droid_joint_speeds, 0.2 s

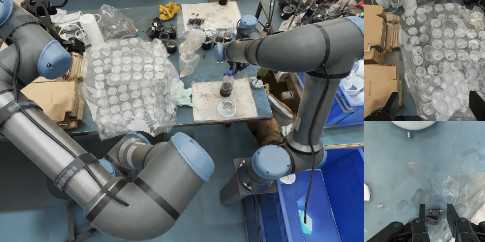R joints -80 -116 -107 -47 90 59, 586 -330 25, 0 0 -100, -76 -65 0, 29. L joints -44 -53 -110 -85 70 41, 373 363 430, 49 0 -87, 0 -100 0, 88. Camera -194 24 961, 46 -3 -89, -9 -100 -1

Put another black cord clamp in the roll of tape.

[0.00, -0.06, -0.03, 0.09, 0.00, 0.00, 0.67, 0.00, 0.00, 0.00, 0.00, 0.00, 0.00, 0.00]
